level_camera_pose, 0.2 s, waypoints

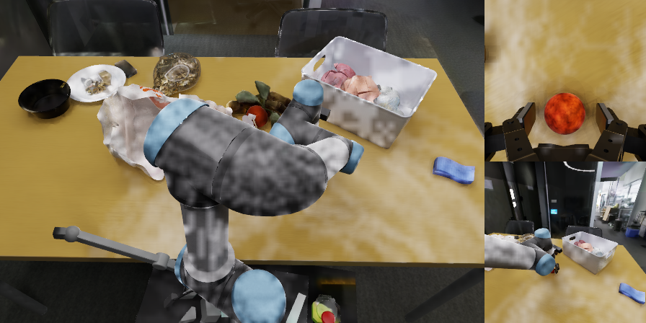R 190 830 692, 9 99 14, 86 0 -51, 65. Camera 852, 0 78 62, 100 1 0
R547708423509599514586500449065

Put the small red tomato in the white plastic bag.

R547708423509599514586500449025
